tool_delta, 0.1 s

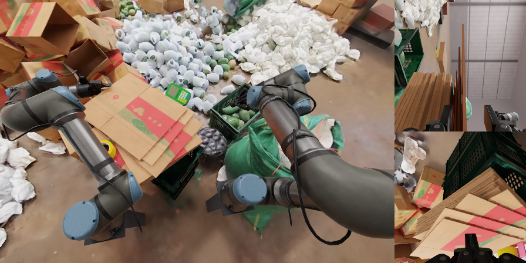R 238 637 507, -64 76 4, -7 0 -100, 0. L -466 817 730, 96 -1 27, -1 -100 1, 40. Camera 1569, 8 87 48, 100 -9 0

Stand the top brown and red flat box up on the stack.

R500500500500500500501 L501501501500500500496
